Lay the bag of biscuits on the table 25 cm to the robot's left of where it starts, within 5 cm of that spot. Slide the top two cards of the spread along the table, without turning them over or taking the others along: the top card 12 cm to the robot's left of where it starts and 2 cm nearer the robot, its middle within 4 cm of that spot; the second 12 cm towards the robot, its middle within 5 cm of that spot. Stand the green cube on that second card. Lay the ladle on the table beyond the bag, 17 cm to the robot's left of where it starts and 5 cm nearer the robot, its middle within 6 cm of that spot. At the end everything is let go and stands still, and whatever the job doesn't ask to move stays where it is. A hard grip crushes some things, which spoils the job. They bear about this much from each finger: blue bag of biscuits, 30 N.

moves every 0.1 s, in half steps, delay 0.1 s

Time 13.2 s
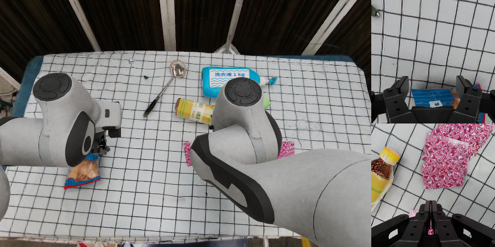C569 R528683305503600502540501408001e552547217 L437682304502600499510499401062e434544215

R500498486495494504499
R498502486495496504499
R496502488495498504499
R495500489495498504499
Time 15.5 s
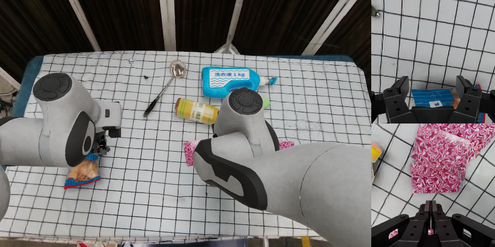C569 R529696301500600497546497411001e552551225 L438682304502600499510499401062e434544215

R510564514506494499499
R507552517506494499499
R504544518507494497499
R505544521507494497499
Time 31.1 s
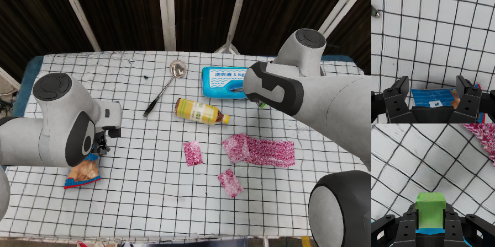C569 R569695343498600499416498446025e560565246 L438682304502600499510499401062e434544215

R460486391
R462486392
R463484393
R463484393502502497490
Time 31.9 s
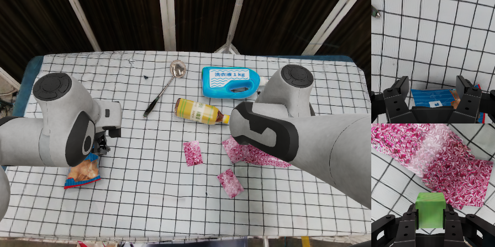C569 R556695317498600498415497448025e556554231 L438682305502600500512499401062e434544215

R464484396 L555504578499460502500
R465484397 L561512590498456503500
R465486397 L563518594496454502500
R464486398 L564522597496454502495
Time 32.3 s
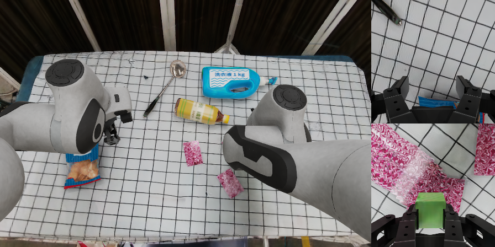C569 R550694304498600498415497448025e555549223 L445679313502600501528500404062e436546219

R464486398 L561522597496454502495
R464486398502500497490 L560522599497454500495
R464488398 L560520599497452500500
R463488400 L560520599497452500500
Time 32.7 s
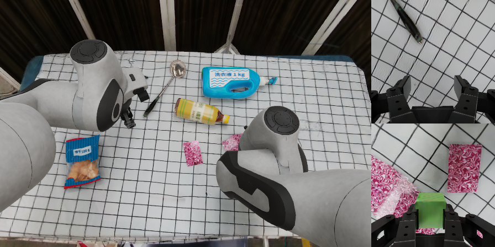C569 R544694290498600497415497448025e555546214 L454680324502600501548500412056e441549228

R465490401 L559522596496452502500
R472516419 L561522597498452503500
R479540436 L560522599498452503500
R490552459 L560524599499452502500
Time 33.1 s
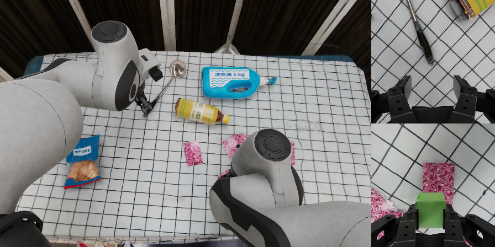C569 R539695278498600498414497448025e554544208 L463679336502600501566499425055e445554236

R497558476 L557524599499452502500
R500556490 L546524591499458502495
R498550496 L539524584498462503495
R498538499 L522524562498472503500
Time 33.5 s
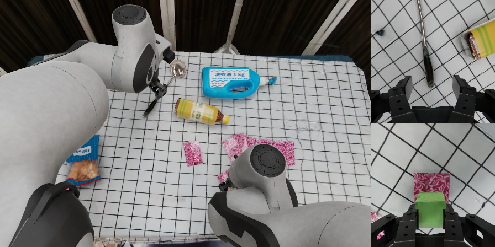C569 R538702274498600499414498448025e553546212 L471680347503600502580499440052e449560244

R496524502 L510522544498482503500
R495514504 L500522527498488503500
R495506507 L494520518499492502500
R495504507501500498536 L495518514499492502500
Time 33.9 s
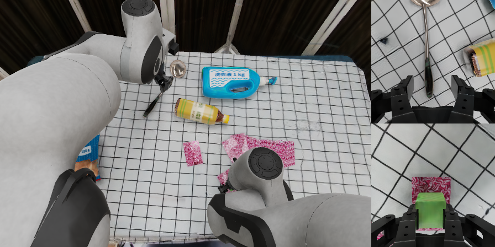C569 R539705274499600498414498449025e552547217 L474680352502600501584499445050e452563248

R495504507501500498536 L496516512499494502500
R497504505501500498536 L497516510
R498504503500500500527 L499512509
R502482501500500500518 L499508504
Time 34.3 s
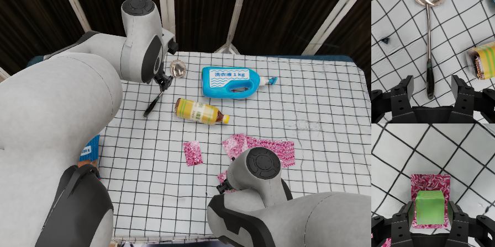C569 R538705274499600499414499448049e552547217 L473682353502600501585499447050e452565249

R504460501500500500509
R503430502500500500506
R503404500498500499506 L500496497
R502394497498500499505 L500496497
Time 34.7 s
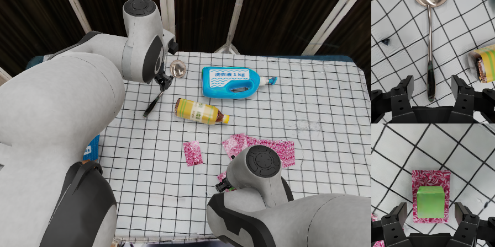C569 R537702276499600500414499448065e553546214 L473683354501600501585499448050e452566250

R501394496500500500512 L500496497
R501406491500500500512 L500496497
R501420488497500500509 L500496497
R502436487 L500496497
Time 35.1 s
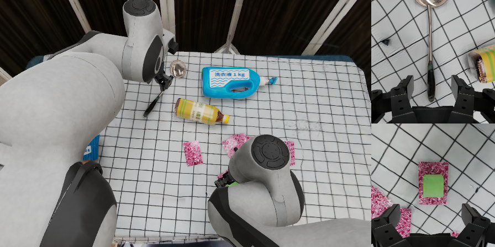C569 R537689278499600501414500448080e555543201 L474683354501600501585499448050e452566250

R500446486 L500496497
R500458486 L500496497
R500464486496500499505 L500496497
R500468486496500499505 L500498497
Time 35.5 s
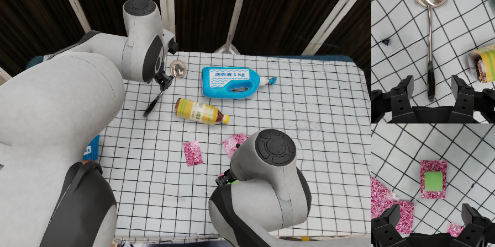C569 R537683278499600501414500448081e557542194 L474683354501600501585499448050e452566250

R500468486
R499468487
R499468487
R500472486
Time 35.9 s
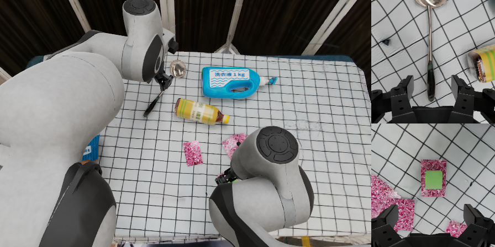C569 R537680279499600501414500448085e557542191 L474682354502600501585499448050e452566250

R502478484
R500482483
R500486483
R500488483
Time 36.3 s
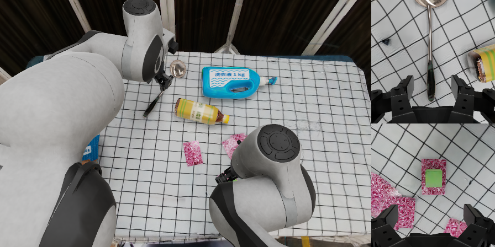C569 R537679279499600501414500448085e558542190 L474682354501600501585499448050e452566250

R500488486
R500490490
R499494494
R498500496
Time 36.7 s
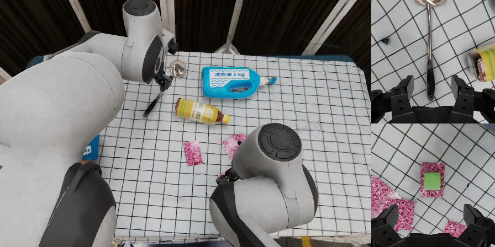C569 R537677277500600499414499448085e558542187 L473683353501600500585499448050e452565249

R498504496
R498506496
R500506497
R500506497
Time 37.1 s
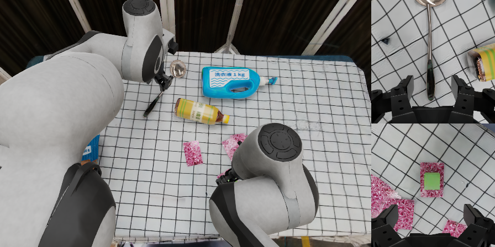C569 R537677277500600499415499448085e558542187 L473682353501600500585499448050e452565249

R500504500
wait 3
L501518508
L504536515
L508558523500500500492
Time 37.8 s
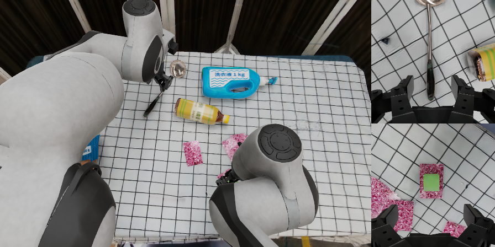C569 R537677277500600499414499448085e558542187 L473683353501600500585499448050e452566250

L511578533502500501492
L514590539503498500491
L516592543
L515572540
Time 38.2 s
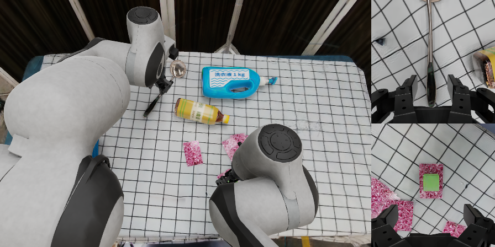C569 R537677277500600499414499448085e558542187 L473691354500600500585499448039e454569253

L515564538
L514554532
L514548529
L513546526
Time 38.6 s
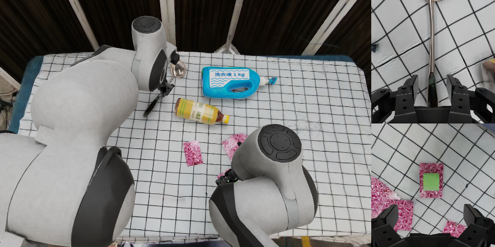C569 R537677277499600499414499448085e558542187 L474699356500600500586500448038e455575257

L511538525
L513534524
L513532524
L511532523
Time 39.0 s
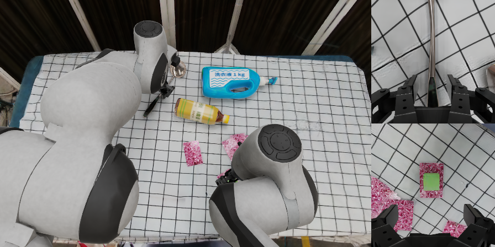C569 R537677277499600499414499449085e558542187 L474703356500600500586500448038e456577258

L511534523
L509534521
L511528520
L511522520
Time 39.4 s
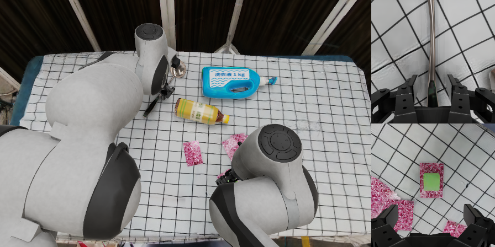C569 R537677277499600499414499449085e558542187 L474706356499600500586500448038e457578259

L512518521
L511514523
L511514523
L509514519
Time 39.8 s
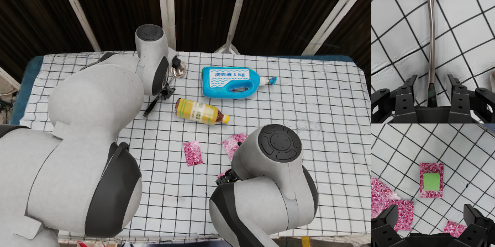C569 R537677277499600499414499449085e558542187 L475706357500600500586500449038e457579260

L504512512
L500508507
L498502503
hold
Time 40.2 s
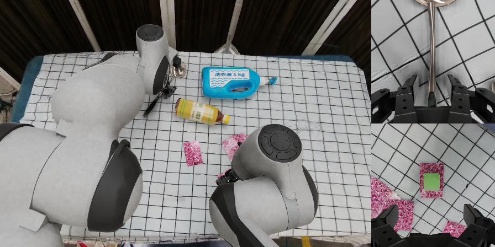C569 R537677277499600499414499448085e558542187 L475708359501600501586499449038e456581261

hold
hold
hold
L501502498500502500462
L501502498500502500462
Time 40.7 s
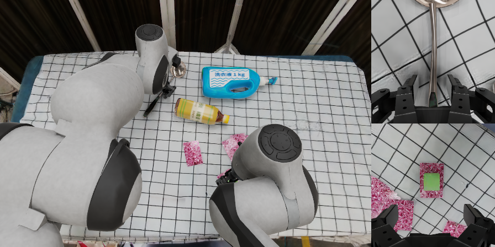C569 R537677277499600499414499448085e558542187 L475708359501600501586499449036e456581261

L502502497500502500466
L507504493497500500475
L511506491497500500484
L510506490497500500487
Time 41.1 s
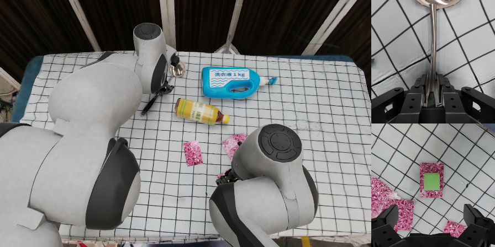C569 R537677277499600499414499448085e558542187 L474708360502600501586499448014e456581261

L509482491497500500487
L509458491497500500487
L493430485
L477400481
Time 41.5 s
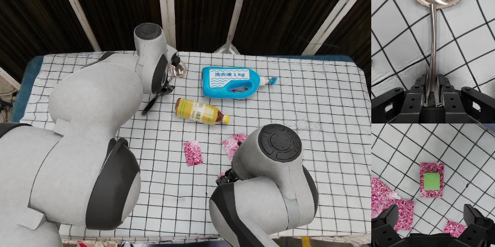C569 R537677277499600499414499448085e558542187 L475707360502600502585499448014e456581261

L444402472497502500490
L416416460
L394442449496504502490
L386464443495504504490
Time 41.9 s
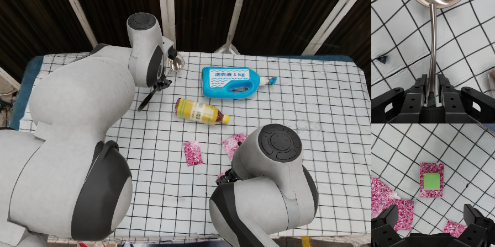C569 R537677277499600499414499448085e558542187 L471698360503600503585499447014e453576258

L387474442496504502490
L395476445498504503490
L398474450500506503490
L400472451
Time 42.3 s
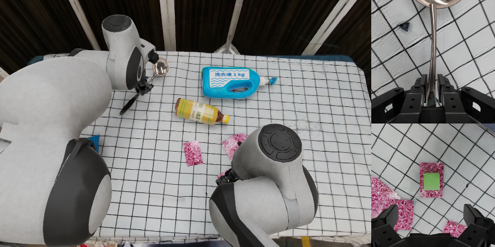C569 R537677277499600499414499448085e558542187 L456698355502600500584498445014e448571256

L400472451502506501490
L400472451
L399476453503506500490
L400480454
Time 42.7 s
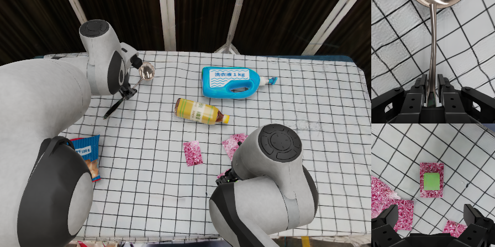C569 R537677277499600499414499448085e558542187 L443698351501600499582498443014e443568254

L423506460
L444530465
L470542474
L486548482
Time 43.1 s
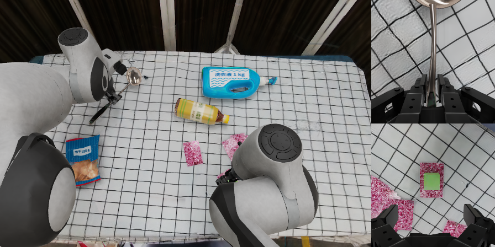C569 R537677277499600499414499448085e558542187 L431701347502600500581498442014e439567254

L494540491
L496532495
L496514499
L500500500500500500490
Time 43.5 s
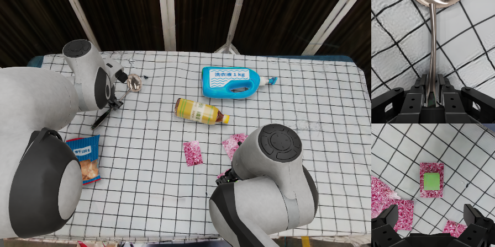C569 R537677277499600499414499448085e558542187 L431708345502600499581498441014e440570256

hold
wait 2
L500500500500500500525
L500498500500500500525
L500498500500500500524
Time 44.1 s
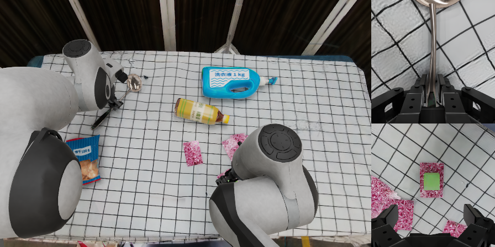C569 R537677277499600499414499448085e558542187 L431708345502600499581498441019e440570256

L497498500500500500515
L493474503502500501506
L493450503
L493408500502500501518
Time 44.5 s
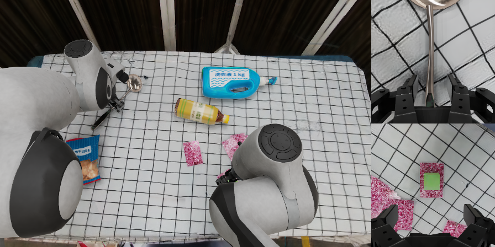C569 R537677277499600499414499448085e558542187 L432708345502600500581498441038e440569256

L493372495502498501518
L492348487499500502538
L493338478496500502530
L495362472495500504530
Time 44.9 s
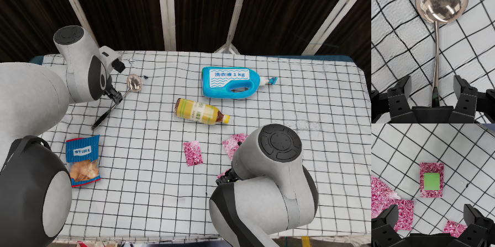C569 R537677277499600499414499448085e558542187 L432694349503600503581499441060e439564251

L495390469495498504521
L495434469494498505512
L493466468494496505500
L493486468493496507500
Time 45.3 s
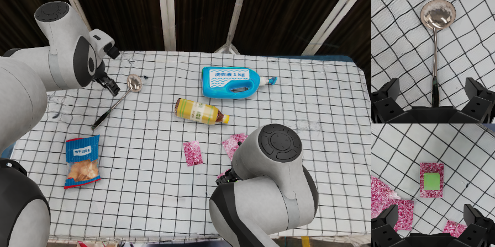C569 R537677277499600499414499448085e558542187 L432679349504600504580499440085e438558244

L492492470493496507500
L492492470494496505500
L493490473494496505500
L493488475495496504500
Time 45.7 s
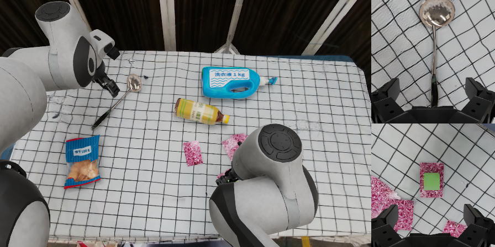C569 R537677277499600499414499448085e558542187 L432679348503600502580499441085e438558243

L496488482
L498488489
L499494494
hold
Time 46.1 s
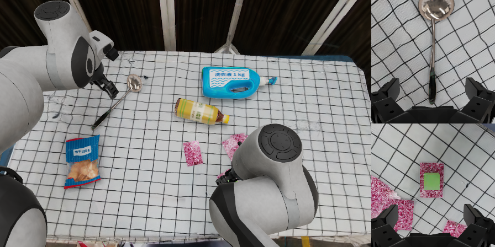C569 R537677277499600499414499448085e558542187 L431677345501600500581499442085e438556242

hold
L500504503
L502504504
L501502506
